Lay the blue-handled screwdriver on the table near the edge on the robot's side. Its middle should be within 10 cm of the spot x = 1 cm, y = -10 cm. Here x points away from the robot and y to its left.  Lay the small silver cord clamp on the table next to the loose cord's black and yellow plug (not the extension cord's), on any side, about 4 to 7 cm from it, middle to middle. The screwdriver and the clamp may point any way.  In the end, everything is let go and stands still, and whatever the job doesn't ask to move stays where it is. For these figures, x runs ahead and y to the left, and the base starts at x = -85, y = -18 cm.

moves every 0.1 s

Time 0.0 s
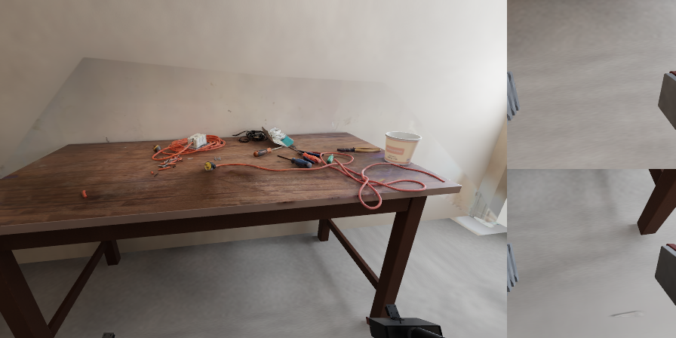C522 R598681380499568573600501500070e603641255 L400692368498567574600502501071e397644241 E500523

R500493500e500493500 L500493500e500493500 B500500502
R498485501e499486500 L501483502e500486501
R498481501e499482500 L501479502e500482501
R499481501e499482500 L500480501e500482501
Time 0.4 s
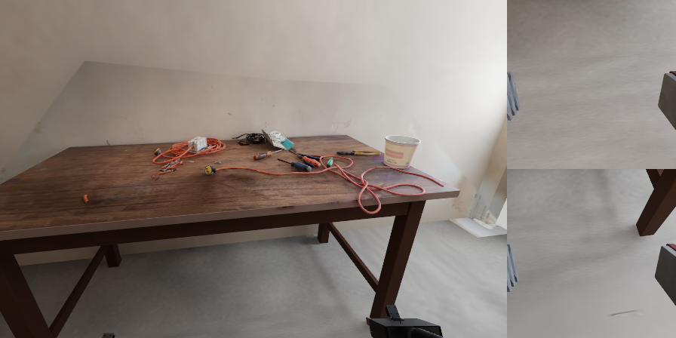C522 R598682380499569573600501500070e603642255 L400692368498567574600502501071e397644241 E500523

R499481501e499482500 L500480501e500482501
R498481500e499482500 L501479502e500482501
R498481500e500482500 L501479502e500482501
R499481501e500482500 L501480501e500482501
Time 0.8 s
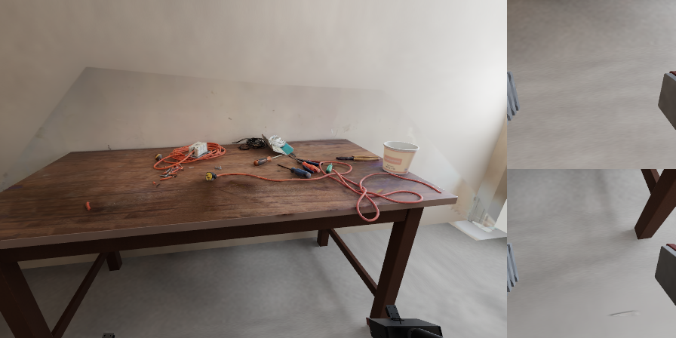C522 R598682380499569573600501500070e603642255 L400692368498567574600502501071e397644241 E500523

R499481501e499482501 L500480501e500482500
R499481501e499483500 L500480501e500482501
R499481501e499483500 L501480501e500483501
R499481501e500482500 L501480502e500482501
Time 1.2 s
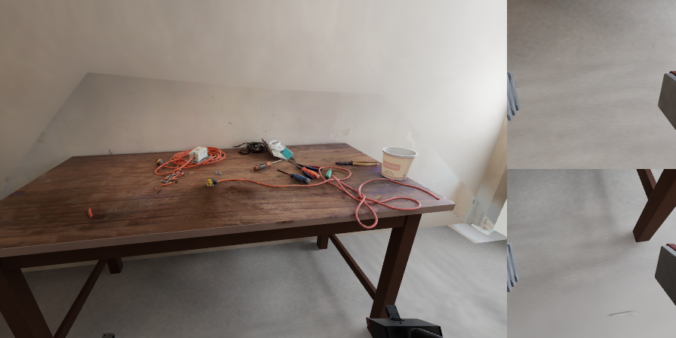C522 R598682380499569573600501500070e603642255 L400692368498567574600502501071e397644241 E500523

R498481500e500482500 L500480502e500482501
R499481500e499482500 L500479501e500482501
R499481501e499482500 L501480501e500482500
R499481501e499482501 L501480501e500482501
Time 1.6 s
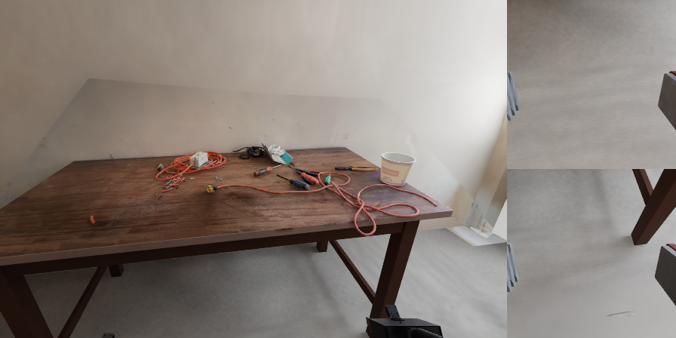C522 R598682380499569573600501500070e603642255 L400692368498567574600502501071e397644241 E500523

R499481501e499482500 L500480501e500482501
R499481500e500482500 L500480501e500482501
R498481500e500482500 L501480502e500482501
R498481501e499482500 L501480502e500482501
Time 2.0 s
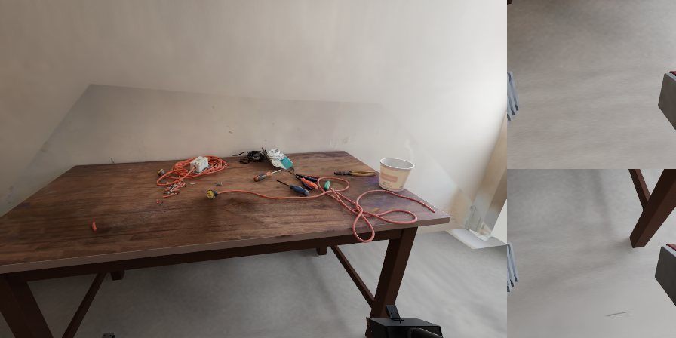C522 R598682380499569573600501500070e603642255 L400692368498567574600502501071e397644241 E500523

R499481501e499482501 L501479501e500482501
R499481501e499482500 L500479501e500482500
R499481501e499482500 L500480501e500482501
R498481501e500482500 L501480502e500482501
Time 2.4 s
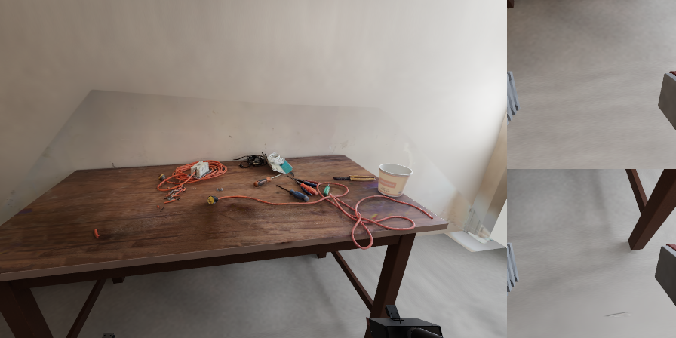C522 R598682380499569573600501500070e603642255 L400692368498567574600502501071e397644241 E500523

R498481501e500482500 L501480502e500482501
R499482500e499482500 L500480501e500482501
R499481500e499482500 L500480501e500482500
R499481501e499482500 L501480501e500482501
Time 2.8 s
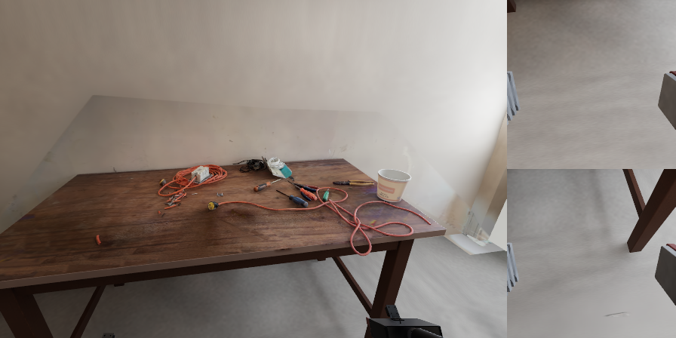C522 R598682380499569573600501500070e603642255 L400692368498567574600502501071e397644241 E500523

R499481501e499482501 L501480501e500482501
R498481500e500483500 L501480501e500482501
R498481500e500482500 L500479502e500482501
R499481501e499482500 L500480502e500482501
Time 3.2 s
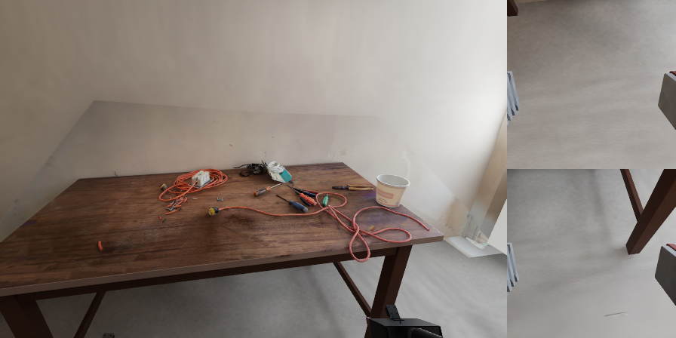C522 R598682380499569573600501500070e603642255 L400692368498567574600501501071e397644241 E500523

R499481501e499482501 L501480501e500482501
R499482501e499482500 L501480501e500482500
R499481501e499482500 L500480501e500482501
R499482501e500483500 L500481501e500483501
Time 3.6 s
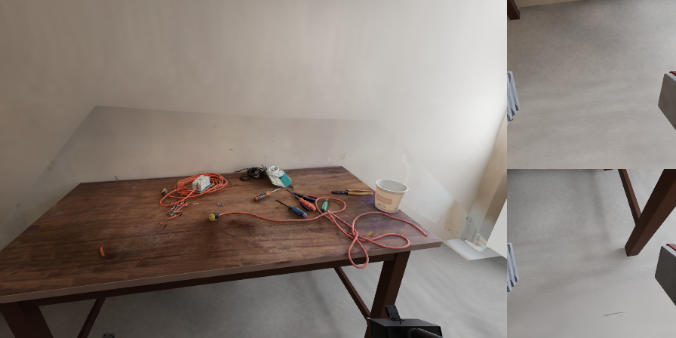C522 R598682379499569573600501500070e603643255 L400692368498567574600501501071e397645241 E500523

R499489500e500490500 L501488502e500490501
R498496500e499497500 L501494502e500497501
R499499501e499500500 L500497501e500500501
R499499501e499500501 L500497501e500500501
R499498501e500500500 L501497502e500500501
R498498500 L501497502
L500498501
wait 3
R496496498499499500500 L504495500499503501500
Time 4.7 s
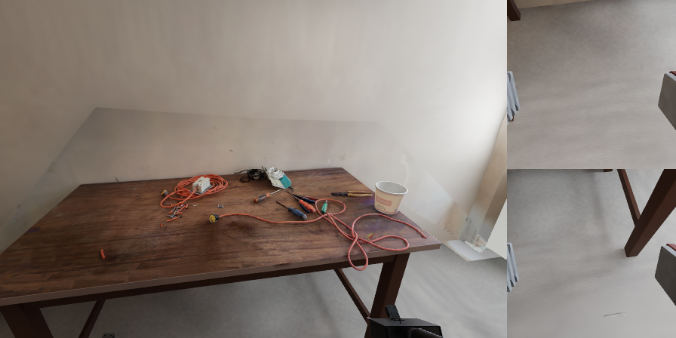C522 R598682379499569572600501501070e603642255 L401692368499567574600502500071e396644242 E500523

R493493496498498499500 L508491500498505502500
R485485493496496498500 L515483502497510504500
R478479489495494498500 L522477503495515505500
R473473487493493498500 L527470503494520506500
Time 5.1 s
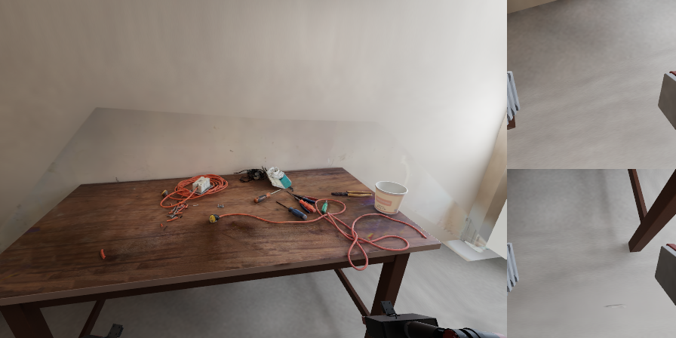C522 R593676377496572569600500506070e602642257 L407686369505571571599506486071e390643246 E500523

R470471484491491497500 L531466503493523508500
R468468485491490496500 L531465504492526509500
R468469484490489496500 L531464504491529510500
R467468484489488496500 L531463504491531511500
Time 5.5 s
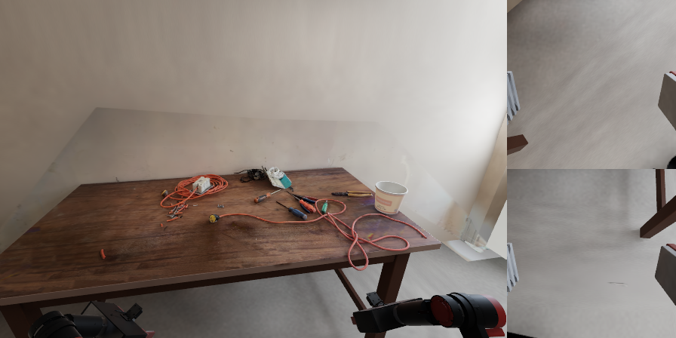C522 R579664369491582556598496521070e599639268 L421672369521581556584514448071e377635267 E500523

R468468485489488496500 L531463504490531511500
R468468485489488496500 L531463504490531511500
R468468484489488496500 L532462505490532510500
R467468484489489496500 L532462504490531510500
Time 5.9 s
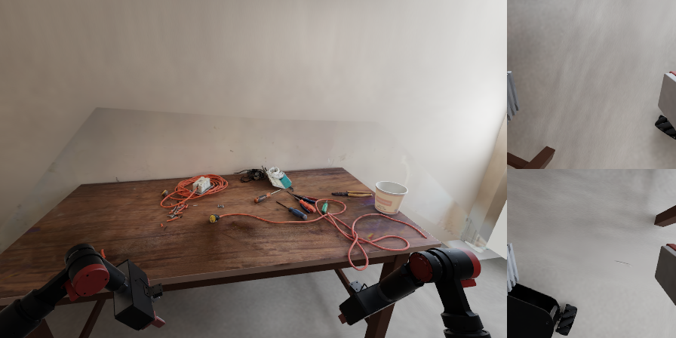C522 R564649362488592537592496540070e592628286 L436656370528592527542513410071e378614297 E500523

R467468484489489496500 L532461504491529510500
R470470485490489496500 L530464504492526509500
R473473487491490496500 L528467504493524508500
R478478489493492497500 L523474502494521507500
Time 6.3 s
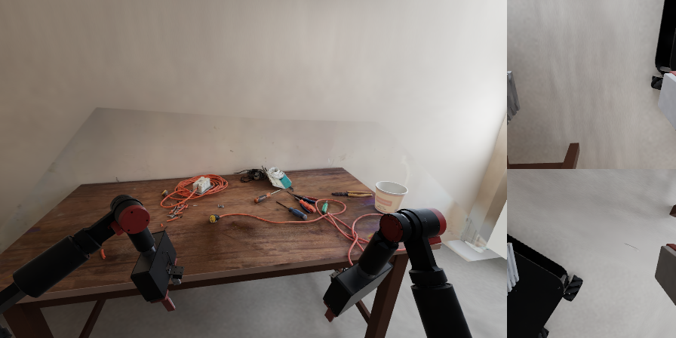C522 R553639356488597523585498552070e585618298 L446644371522597508507506400071e390597313 E500523

R483482491494493498500 L519478502495518506500
R488488494496496499500 L512485501496512504500
R492492496498497499500 L509489501498507502500
R496496498 L504495501499503501500
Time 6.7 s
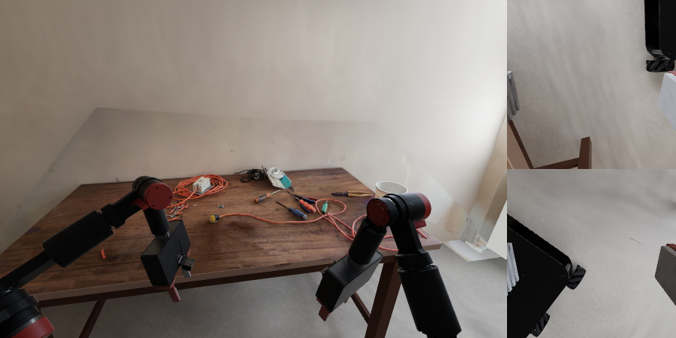C522 R548634354489598516581500558070e580612302 L452637372517599498487500401071e401585319 E500523

R499498500e494498499 L501498500
Re495500498
hold
B505500500
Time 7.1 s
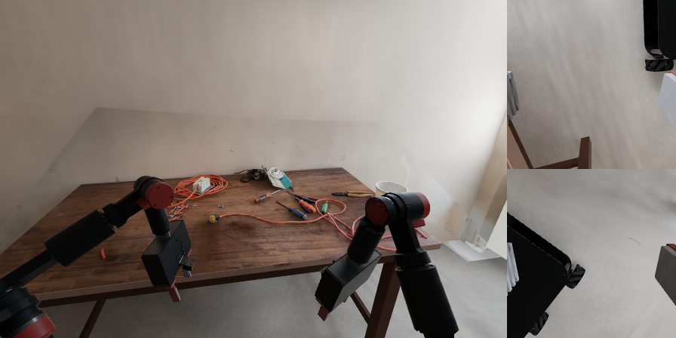C522 R547633354489598515581500559070e579612302 L452637371516599498487500401071e401585319 E500523

B510500500
B515500500
B518499500
B519499500
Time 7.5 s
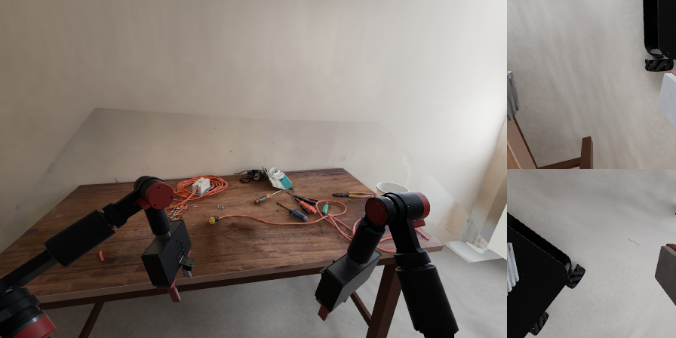C522 R547633354489598515581500559070e579612302 L452637371516599498487500401071e401585319 E500523

B519499500
B519499500
B519499500
B519498500
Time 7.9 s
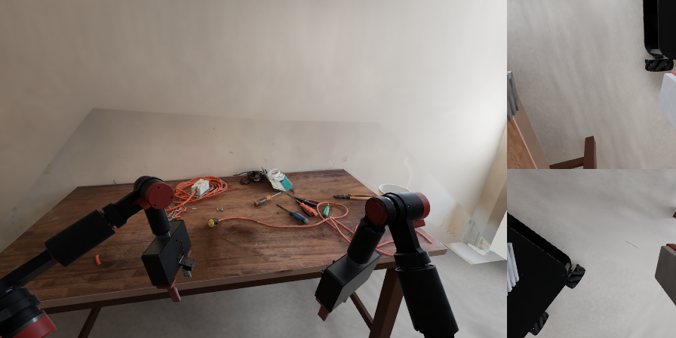C522 R547633354489598515581500559070e579612302 L452637371516599498487500401071e401585319 E500523

B519498500
B519498500
B519498500
B519498500
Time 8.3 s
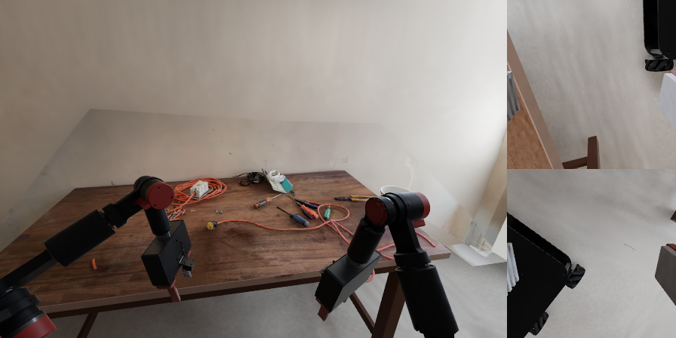C522 R547634354489598515581500559070e579612302 L452637371516599498487500401071e401585319 E500523

B519498500
B519498500
B519499500
B519499500
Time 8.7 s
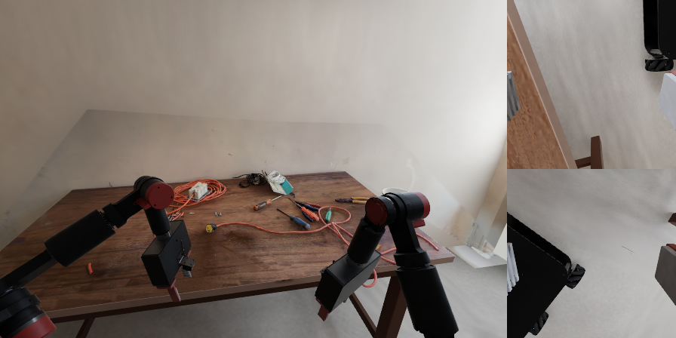C522 R547633354489598515581500559070e579612302 L452637371516599498487500401071e401585319 E500523

B519499500
B519498500
B519498500
B519498500
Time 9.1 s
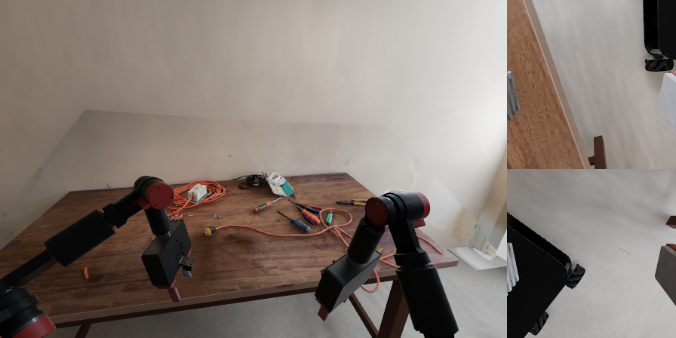C522 R547633354489598515581500559070e579612302 L452637371516599498487500401071e401585319 E500523

B519498500
B519498500
B519498500
B519499500
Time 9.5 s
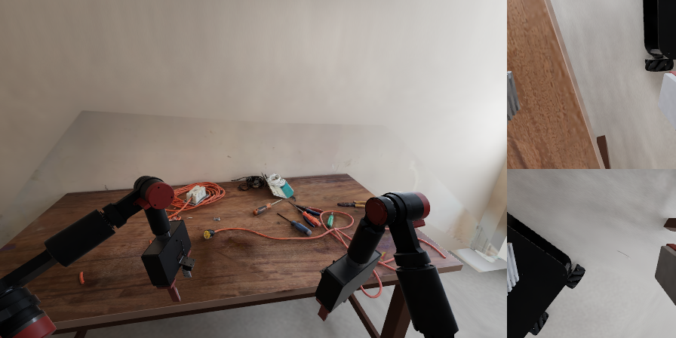C522 R547633354489598515581500559070e579612302 L452637371516599498487500401071e401585319 E500523

B519499500
B519499500
B519498500
B519498500
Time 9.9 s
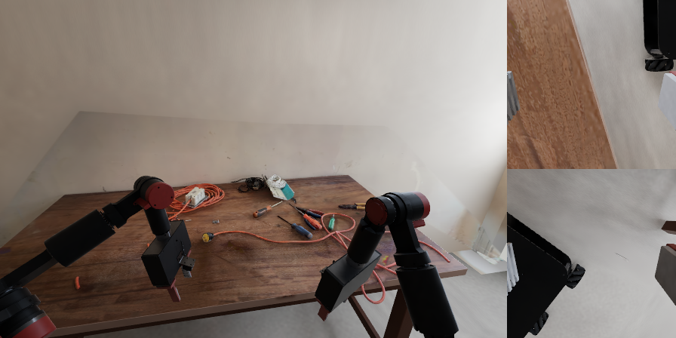C522 R547633354489598515581500559070e579612302 L452637371516599498487500401071e401585319 E500523

B519498500
B520498500
B520498500
B520498500
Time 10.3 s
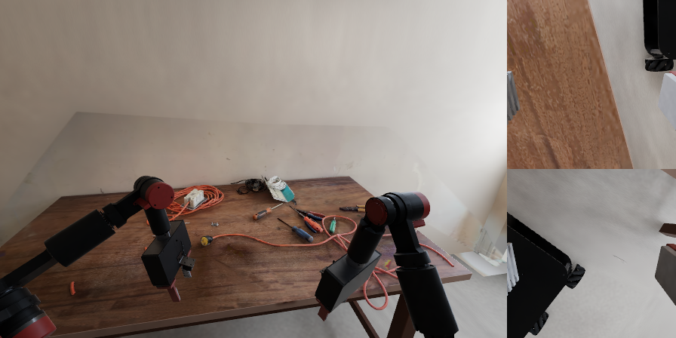C522 R547634354489598515581500559070e579612302 L452637371516599498487500401071e401585319 E500523

B519498500
B519499500
B519499500
B519499500
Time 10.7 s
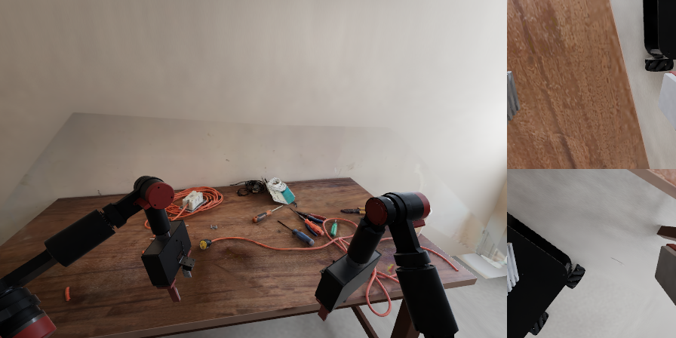C522 R547634354489598515581500559070e579612302 L452637371516599498487500401071e401585319 E500523

B519498500
B519498500
B519498500
B519498500
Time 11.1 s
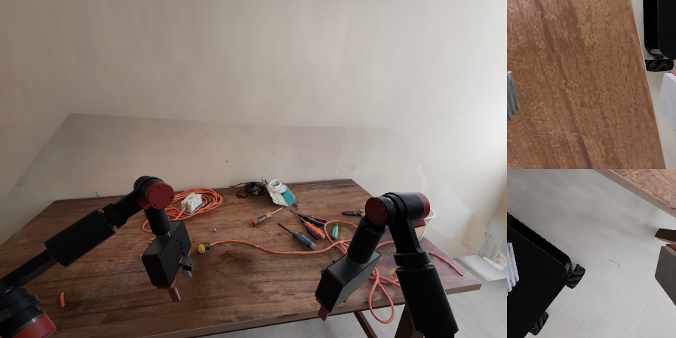C522 R547634354489598515581500559070e579612302 L452637371516599498487500401071e401585319 E500523

B519498500
B519498500
B519499500
B519499500
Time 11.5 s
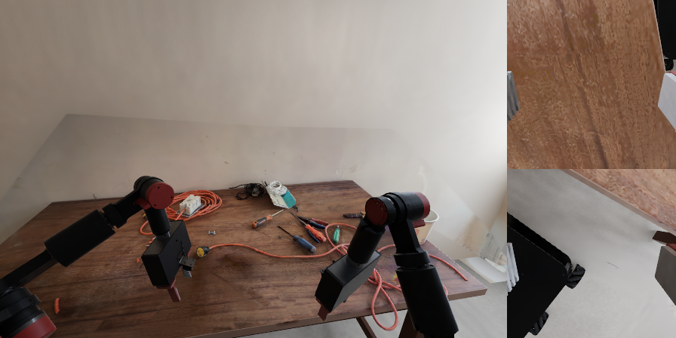C522 R547634354489598515581500559070e579612302 L452637371516599498487500401071e401585319 E500523

B519499500
B519498500
B519498500
B519498500
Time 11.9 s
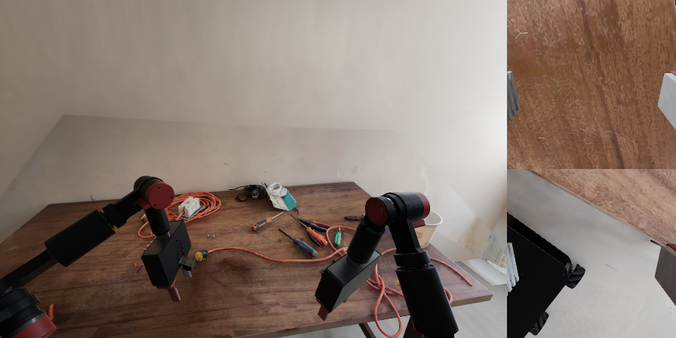C522 R547634354489598515581500559070e579612302 L452637371516599498487500401071e401585319 E500523

B519498500
B519498500
B519498500
B519498500
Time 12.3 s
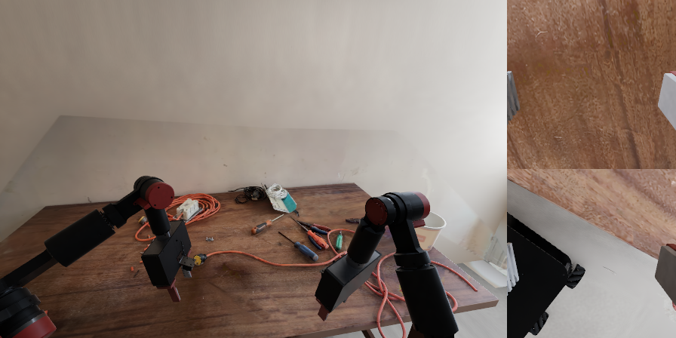C522 R547634354489598515581500559070e579612302 L452637371516599498487500401071e401585319 E500523

B519499500
B519499500
B519499500
B520498500
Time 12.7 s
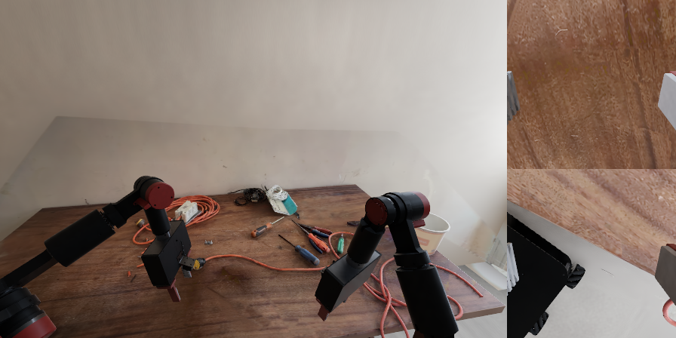C522 R547634354489598515581500559070e579612302 L452637371516599498487500401071e401585319 E500523

B520498500
B520498500
B519498500
B519498500
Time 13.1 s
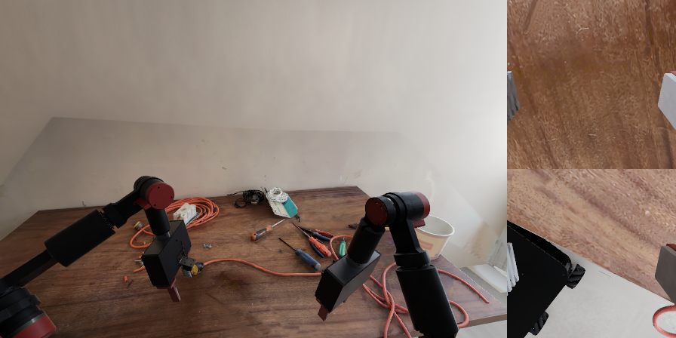C522 R547634354489598515581500559070e579612302 L452637371516599498487500401071e401585319 E500523

B519498500
B519499500
B519499500
B519499500
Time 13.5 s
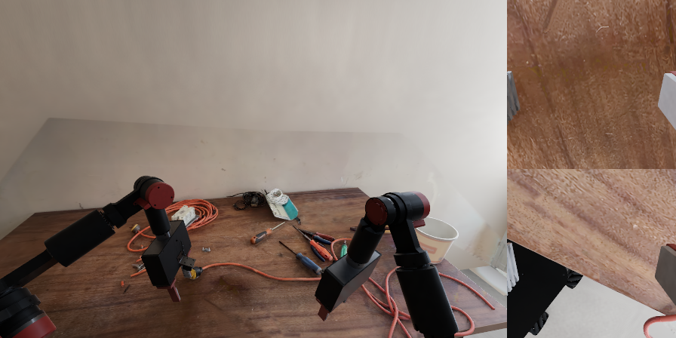C522 R547634354489598515581500559070e579612302 L452637371516599498487500401071e401585319 E500523

B519498500
B519498500
B519498500
B519498500
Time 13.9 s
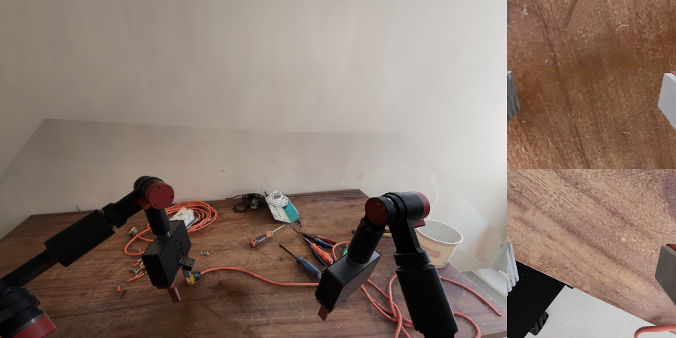C522 R547634354489598515581500559070e579612302 L452637371516599498487500401071e401585319 E500523

B519498500
B519498500
B519498500
B519499500
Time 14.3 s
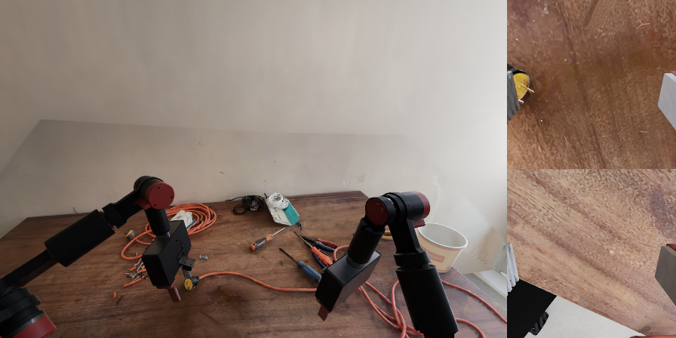C522 R547634354489598515581500559070e579612302 L452637371516599498487500401071e401585319 E500523

B519499500
B519499500
B519498500
B519498500
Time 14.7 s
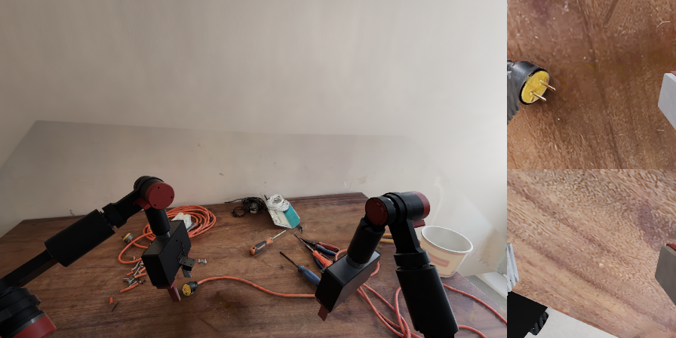C522 R547634354489598515581500559070e579612302 L452637371516599498487500401071e401585319 E500523

B519498500
B519498500
B519498500
B519498500
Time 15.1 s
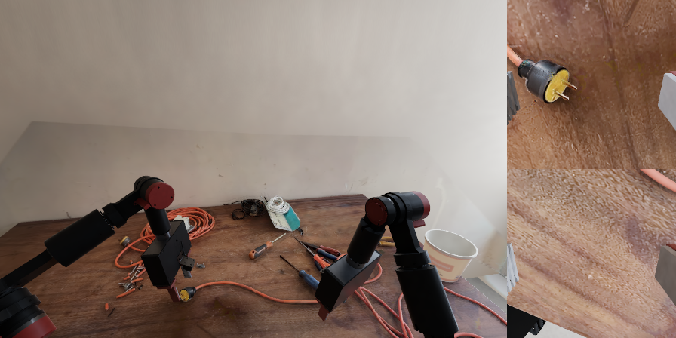C522 R547634354489598515581500559070e579612302 L452637371516599498487500401071e401585319 E500523

B519499500
B519499500
B519499500
B519498500
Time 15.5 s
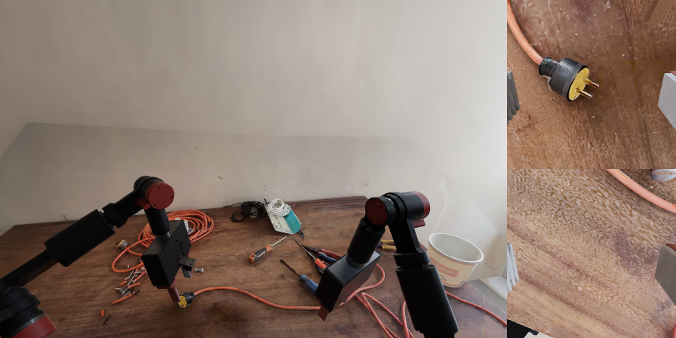C522 R547634354489598515581500559070e579612302 L452637371516599498487500401071e401585319 E500523

B519498500
B520498500
B520498500
B520498500
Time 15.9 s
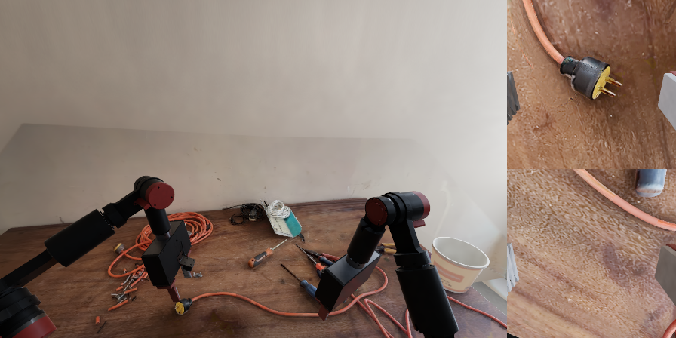C522 R547634354489598515581500559070e579612302 L452637371516599498487500401071e401585319 E500523

B519498500
B519499500
B519499500
B519499500
